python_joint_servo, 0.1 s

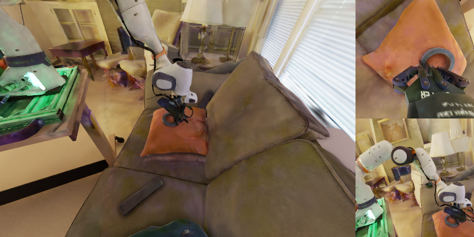R joints -18 71 -3 -88 8 154 -49, 559 -225 141, -9 3 -100, -38 92 6, 17. Camera 355 -744 685, 28 68 -68, 93 -37 1
arm.servo_j([-0.317, 1.234, -0.050, -1.537, 0.136, 2.682, -0.862])
arm.gripper.move(0.017)

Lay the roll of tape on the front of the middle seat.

arm.servo_j([-0.356, 1.100, -0.050, -1.672, 0.124, 2.700, -0.902])
arm.gripper.move(0.000)
